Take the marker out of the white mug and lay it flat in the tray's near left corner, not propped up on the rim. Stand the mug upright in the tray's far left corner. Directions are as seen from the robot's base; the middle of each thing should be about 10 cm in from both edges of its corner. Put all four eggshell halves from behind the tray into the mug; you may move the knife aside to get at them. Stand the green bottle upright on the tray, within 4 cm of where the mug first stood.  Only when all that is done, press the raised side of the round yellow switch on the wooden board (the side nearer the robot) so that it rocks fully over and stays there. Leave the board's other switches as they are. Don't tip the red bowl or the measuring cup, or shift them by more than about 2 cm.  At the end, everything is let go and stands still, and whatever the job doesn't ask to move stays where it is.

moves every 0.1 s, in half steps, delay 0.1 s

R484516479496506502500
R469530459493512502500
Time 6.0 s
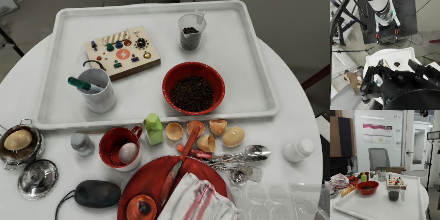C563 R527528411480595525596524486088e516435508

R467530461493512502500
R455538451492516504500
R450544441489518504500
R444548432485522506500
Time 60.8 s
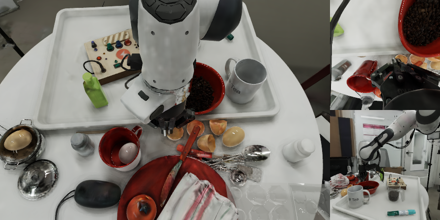C563 R505634298500599488600500501005e504522416

R500506497498498499495
R500506500
R500506500
R500506503
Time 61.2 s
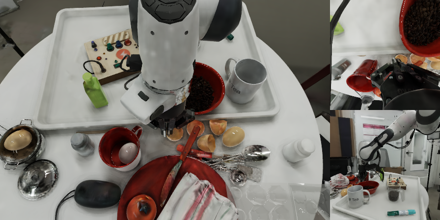C563 R505634297500599487600501502005e504522416

R500506503
R500490503
R500472503
R500452503
R502430504
R502404507
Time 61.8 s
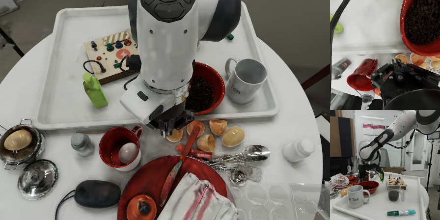C563 R505632296500599485600501502005e504520416

R504384511
R505362517
R507348523506502499495
R520340539508502499495
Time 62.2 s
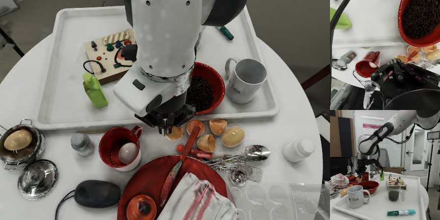C563 R504618293499598482600501502005e503511416

R534338553511502499495
R556374574514504498495
R575410589514504498495
R583444598514506501495
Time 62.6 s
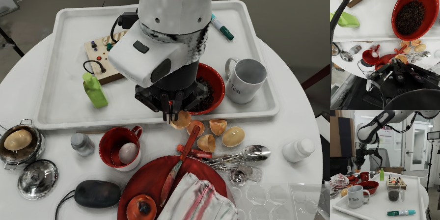C563 R509601295499599483600501503005e504497418

R586466600513506503495
R586472597511506506495
R580472592508504506495
R572470589507504508495
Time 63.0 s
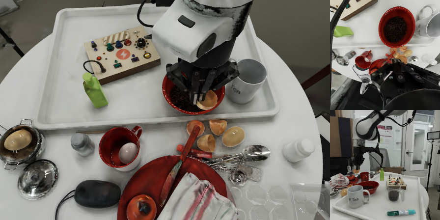C563 R524600305500599488600501503005e509487421

R569468586505504509495
R566466584505506509495
R566466584502506510495
R566468584502506510495
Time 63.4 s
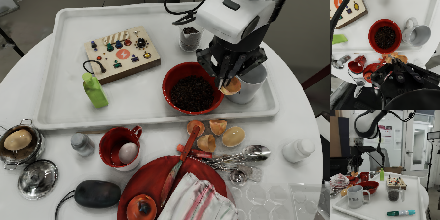C563 R537600313498599490600502503005e514481423

R564468583502504510495
R557478579502504510495
R546486570502504510495
R535490562501506508495
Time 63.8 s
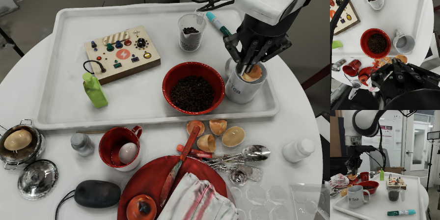C563 R548601322496600492600504504005e519478425

R524492553499506507495
R516488544499506507495
R508486538501504506495
R505484532501504506495
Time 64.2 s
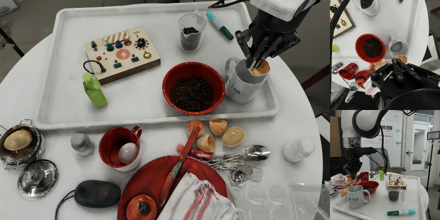C563 R554604326495600492600505503005e521477426

R502484530499504504495
R501486527498504506495
R501488527498504506495
R504488527498504506495
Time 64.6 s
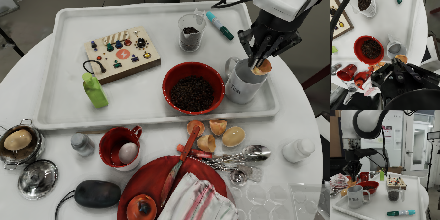C563 R555605328495600492600505503005e522477426

R503486525499506504495
R498482522499506504495
R493480518499504504495
R493478515499504504495
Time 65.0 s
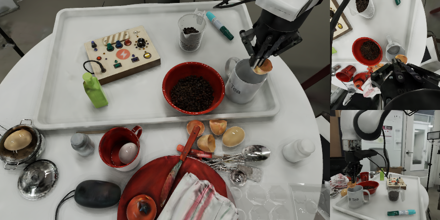C563 R556606329495600492600505503005e523477426

R493478515499504504495
R493478515
R494480513
R497486510
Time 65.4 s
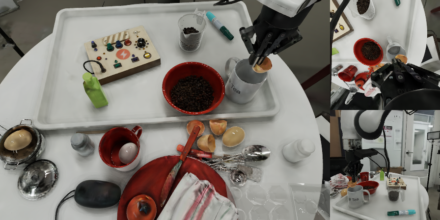C563 R556605330494599492600506501005e523475427

R497494507
R497500503
R499504502
R501504498
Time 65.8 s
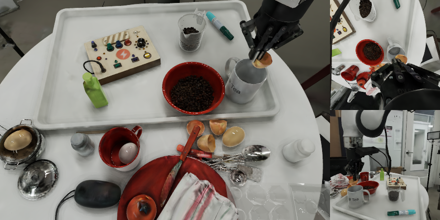C563 R555603331493599492600507501005e523473428

R503504497
R503502497
R503502497
R503502497
R503502497
R501502496
R501502496
R501526496
R502548494
R502572494
R503588490
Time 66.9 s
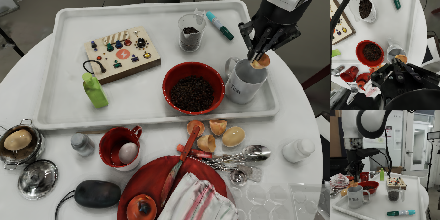C563 R555607333493599493600508502005e524476427

R504590488
R504586485
R505572484
R505560481
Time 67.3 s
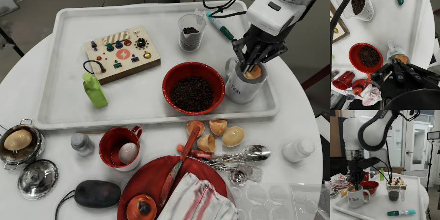C563 R555620333493600494600508502005e525482424

R505538481
R504522483
R503510484496500499514
R503504487496500499513
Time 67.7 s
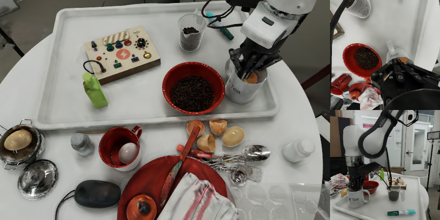C563 R555624333493600494600507502005e525486422

R503502487496500499512
R503504490
R502504491
R501506496
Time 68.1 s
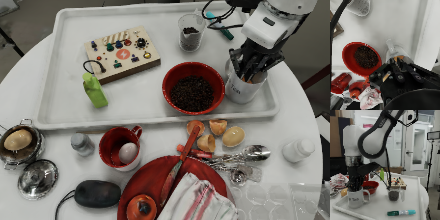C563 R555624331493599492600507502018e525487422

R500504497
hold
hold
hold
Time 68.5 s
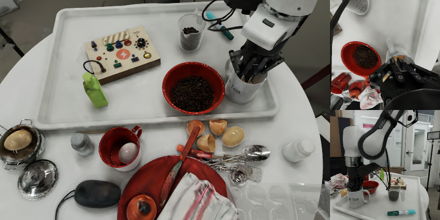C563 R555624331493599492600507502018e525486422

hold
R500474500
R500448500
R499408502
R496374505
R477384494500510500500
R457408486498518499500
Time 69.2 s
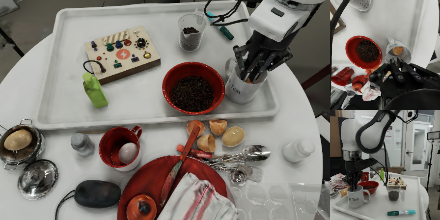C563 R555612326493599487600508501018e525483424

R450442485498522496500
R438476475497524495500
R435494466495528493500
R440502454491528492500
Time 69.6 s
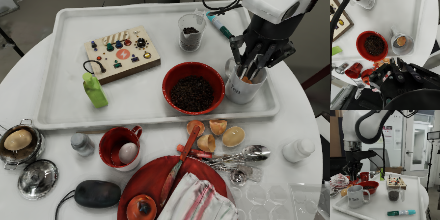C563 R547606320491598484599507489018e523479425

R444506442486528492510
R446512433486528492510
R449514433486528492508
R447516429486528492500
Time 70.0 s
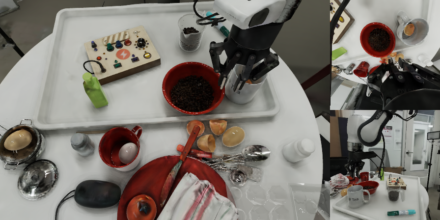C563 R537606311490597478597504475028e521482423

R445518425486528492500
R447520426488526490500
R451522430489522491500
R458524438491518492500
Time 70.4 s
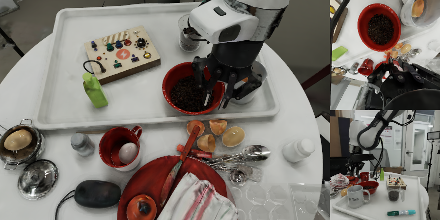C563 R528608302489595472593500463028e519489420

R466522447493514492500
R472520455495510493500
R477516461495508493500
R484512472498506493500
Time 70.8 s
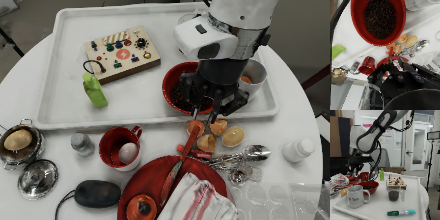C563 R523611295488594470591498458028e518496418

R488510477499506494500
R489510481499504494500
R488512483501504496500
R486512486502504494500
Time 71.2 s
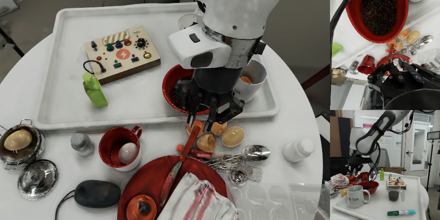C563 R522612292488594468590497457028e517500417

R486512486502504494500
R486512489504502495500
R489508494504502495500
R494506498505500497500
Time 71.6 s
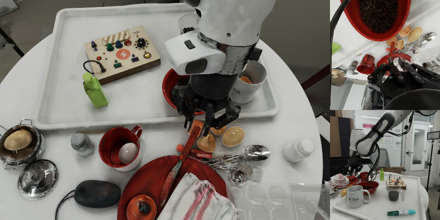C563 R520613290488594467590496456028e516502416

R496504502505500497500
R496502502505500497500
R496502505505500497500
R496500505507500495500
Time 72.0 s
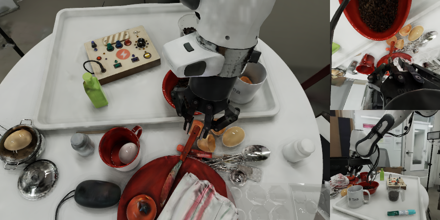C563 R520614290488594467589496456028e516503416

R496500505505500497500
hold
hold
R504502501
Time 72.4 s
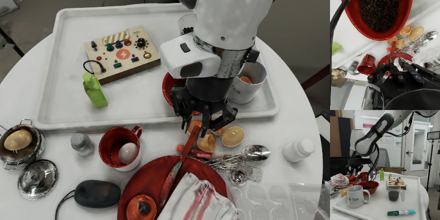C563 R519614290489594469589496455028e516503416

R504502501
hold
hold
hold
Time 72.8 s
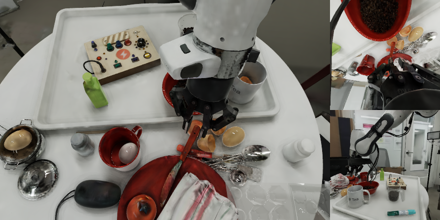C563 R519614290490595469589495455028e515505416

hold
R495522496498502499500
R493544492496502499500
R495564491
R494576488494502498500
R498568483493502499500
R499556482491502498500
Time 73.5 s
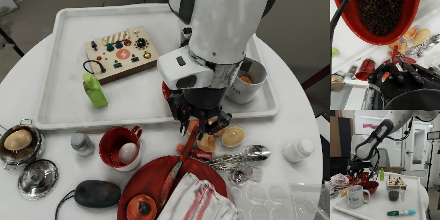C563 R518624291490595471589495455028e515511415

R502540481491502498500
R502528481493500499500
R501522483493500499500
R503520484493500499500
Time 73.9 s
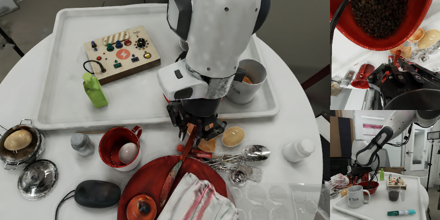C563 R518630291490595470589495454028e515518415

R503516487493500499500
R502508488494500501500
R502502488494500501472
R502498488494500501472
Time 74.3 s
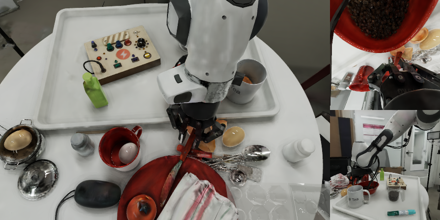C563 R518632290490595469589494454025e515521415

R502498491494500501475
R502498491494500501484
R502500494494500501484
R501500496497500500484
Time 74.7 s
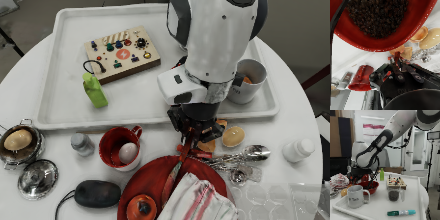C563 R518632289491594468589493455016e515521415

hold
hold
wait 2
R493476502499496502490
R491452505499492502490
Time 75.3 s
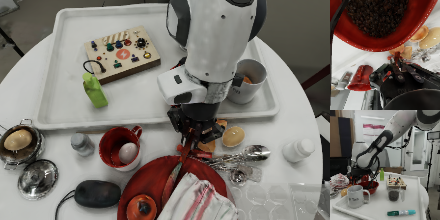C563 R518632289491594467589493455016e514520415

R470452522499476502490
R452458541499460502490
R438470555499450502490
R440480565502448501490
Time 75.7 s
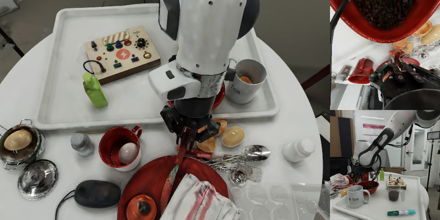C563 R512627288494592461594493467016e510515415

R461482561502456501490
R480488556503462500490
R497492549503466500490
R505496542503470500490
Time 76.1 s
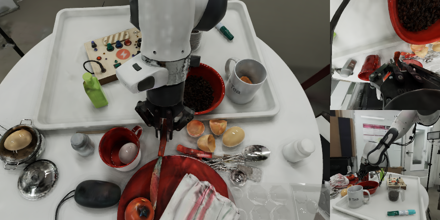C563 R503628293500592460599493484016e501510416

R504496537503474500490
R507498529501482498490
R512498523501486498490
R516500518501490498490
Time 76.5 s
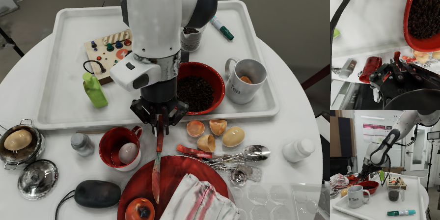C563 R501630296502592460599494491016e497509417

R519504515501490498490
R518504512501492498490
R517502511501492498490
R515500510501492498490
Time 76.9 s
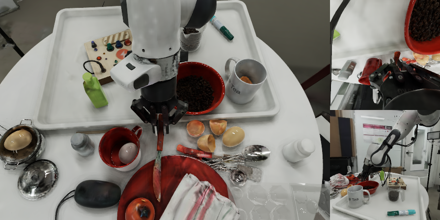C563 R502631297503592461599494492016e497509417

R514498508500492500490
R515496507500494500490
R515494507498494499490
R512496507
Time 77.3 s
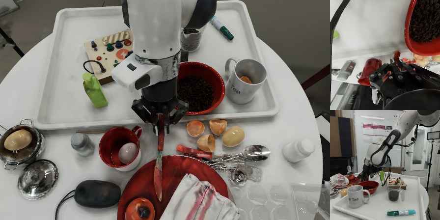C563 R503631297503592461600494494016e497510417

R507496508
R501496506
R499494504
R499494504
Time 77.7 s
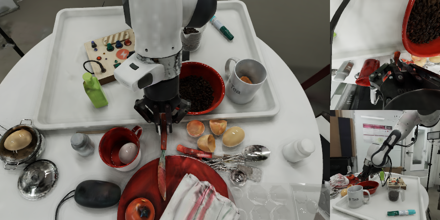C563 R504632297505592460600493495016e496509417

R500494503
R500494503
R499496502
hold
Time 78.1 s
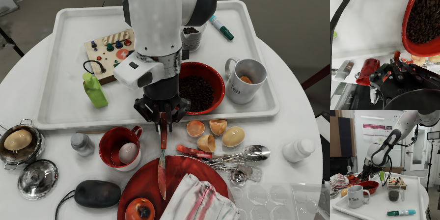C563 R504631297505592460600493495016e496509417

hold
hold
hold
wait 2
R500502500502500501514
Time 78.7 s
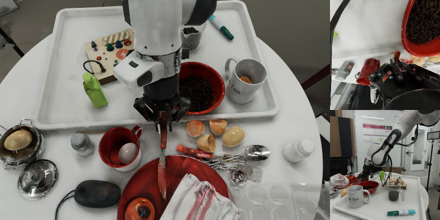C563 R504631298505592461600493495016e496508417

R500502500502500501513
R500502500502500501513
R500502500502500501506
hold
